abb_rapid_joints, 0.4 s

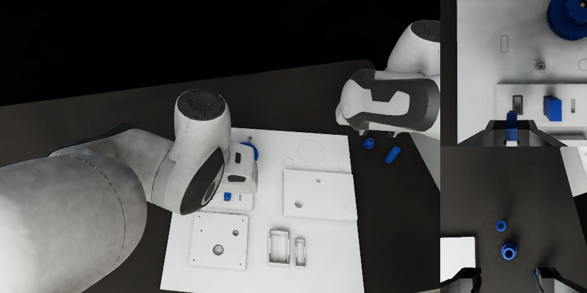R joints -11 17 -6 -122 0 140 45, 552 -418 68, 0 -3 -100, -28 -96 3, 47. L joints -15 17 -14 -125 7 141 26, 485 -25 53, -1 1 -100, -27 -96 -1, 8. Camera 143 7 765, 53 -9 -85, -18 -98 0
T_ROB_R: MoveAbsJ [-10.8,17.4,-6.2,-121.6,-0.2,139.5,45.2], vmax, fine, tool0;
T_ROB_R: g_MoveTo 46.7;
T_ROB_L: MoveAbsJ [-15.4,16.8,-14.4,-125.4,7.1,141.1,26.1], vmax, fine, tool0;
T_ROB_L: g_MoveTo 8.5;

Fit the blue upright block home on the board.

T_ROB_R: MoveAbsJ [-11.8,18.0,-5.5,-120.3,2.7,138.6,41.7], vmax, fine, tool0;
T_ROB_R: g_MoveTo 46.2;
T_ROB_L: MoveAbsJ [-15.4,19.1,-14.5,-123.4,7.0,141.8,26.0], vmax, fine, tool0;
T_ROB_L: g_MoveTo 0.0;
